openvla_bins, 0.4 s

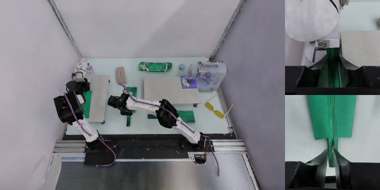R -101 130 999, 5 16 99, 100 2 -6, 16. L -425 -91 1080, -1 -67 74, 100 -3 -2, 25. Camera 958, -2 -51 -86

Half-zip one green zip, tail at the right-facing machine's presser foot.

128 128 128 128 128 128 48 129 128 128 127 132 132 37
